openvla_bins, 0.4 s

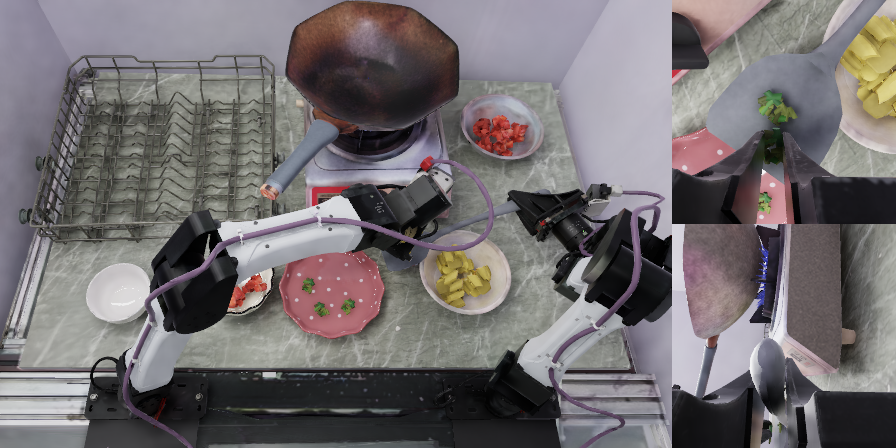R 342 -51 996, -49 -75 43, 12 44 89, 13. L 113 30 949, 30 -3 95, 81 53 -24, 15. Camera 956, 4 -48 -87

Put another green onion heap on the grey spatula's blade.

128 128 128 128 128 128 0 138 130 133 127 128 128 0
